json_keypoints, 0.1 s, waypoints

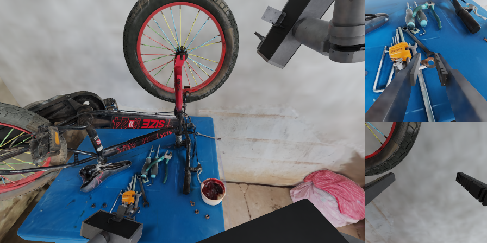R 583 -424 681, 94 -33 0, -12 -32 94, 92. L 487 50 81, 64 -45 -62, -58 -82 0, 21. Base. Head -19 38. Camera 135 -19 748, 74 -26 -62, -32 -95 0
{"right": {"points": [470.3, -383.5, 680.9, 589.9, -405.6, 628.7, 576.8, -441.6, 733.9]}, "left": {"points": [410.4, 104.3, 154.8, 475.5, 33.2, 80.5, 499.4, 67.0, 80.6]}, "base": [0.0, 0.0, 0.000], "head": [-0.329, 0.669]}

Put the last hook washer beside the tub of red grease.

{"right": {"points": [470.3, -383.2, 680.4, 590.2, -405.3, 628.8, 576.5, -441.7, 733.6]}, "left": {"points": [405.2, 54.6, 146.4, 454.8, -27.5, 71.8, 482.5, -2.2, 71.9]}, "base": [0.0, 0.0, -0.001], "head": [-0.327, 0.665]}
